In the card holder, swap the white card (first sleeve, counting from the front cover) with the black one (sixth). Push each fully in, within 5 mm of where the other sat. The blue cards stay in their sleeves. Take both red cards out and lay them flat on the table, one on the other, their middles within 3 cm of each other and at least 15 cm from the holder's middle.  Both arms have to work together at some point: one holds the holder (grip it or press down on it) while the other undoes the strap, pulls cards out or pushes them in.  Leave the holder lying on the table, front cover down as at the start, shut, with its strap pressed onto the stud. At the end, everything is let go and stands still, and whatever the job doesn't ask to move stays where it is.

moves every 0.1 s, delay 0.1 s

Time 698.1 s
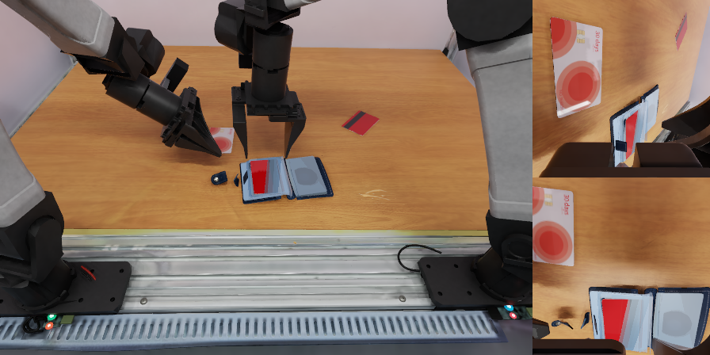C546 R504592355496600497598505518069 L482592358577564501564424506000

R512515498499500497500
R510515498
R509516498
R508513497
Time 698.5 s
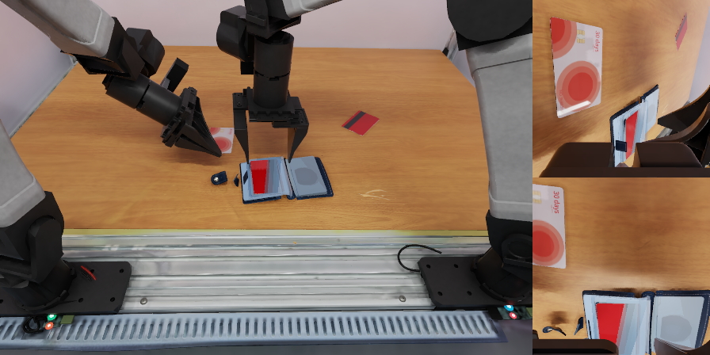C546 R505595355497600498598504518072 L482592358577564501564424506000

R508511497498500497500
R508509497
R507509498
R507507498
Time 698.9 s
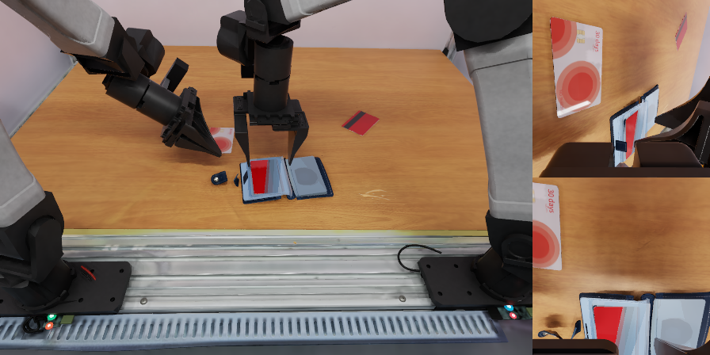C546 R505596355497600498598503518072 L482592358577564501564424506000

R507507498
R506506497
R505505498
R502503500
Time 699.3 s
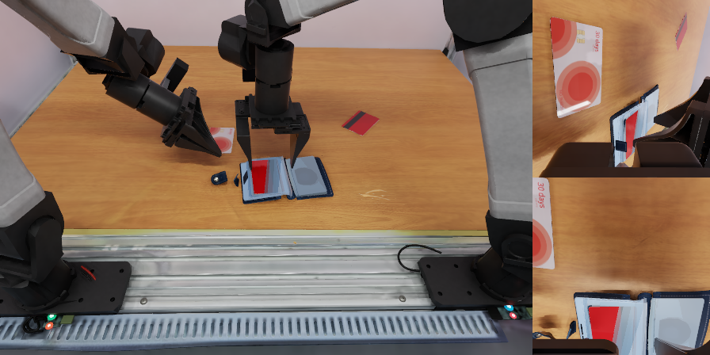C546 R506597354499600496598502518072 L482592358577564501564424506000

hold
hold
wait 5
R501502499
R502505499499500499500
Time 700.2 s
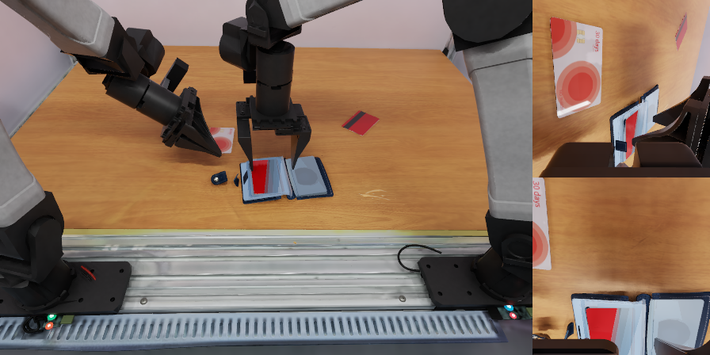C546 R506598354499600496598502518072 L482592358577564501564424506000

R502507498
R502508499498500498500
R501505499
hold
